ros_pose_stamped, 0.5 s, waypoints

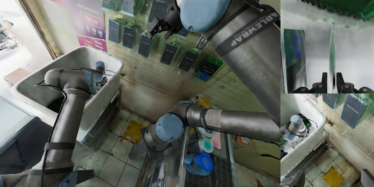R 370 -353 435, 48 3 -88, 2 -100 -2, 88. L 724 -98 -295, -1 0 -100, 69 -72 -1, 18. Camera -59 -40 663, 49 -36 -80, -37 -91 19
right_pose: {position: {x: 0.3695, y: -0.3528, z: 0.4353}, orientation: {x: -0.969, y: -0.010, z: -0.247, w: 0.011}}
right_gripper: {position: 0.0876}
left_pose: {position: {x: 0.7237, y: -0.0981, z: -0.2948}, orientation: {x: -0.928, y: -0.372, z: 0.003, w: 0.003}}
left_gripper: {position: 0.0175}

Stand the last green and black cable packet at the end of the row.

left_pose: {position: {x: 0.7239, y: -0.0981, z: -0.2871}, orientation: {x: -0.928, y: -0.372, z: 0.003, w: 0.003}}
left_gripper: {position: 0.0238}
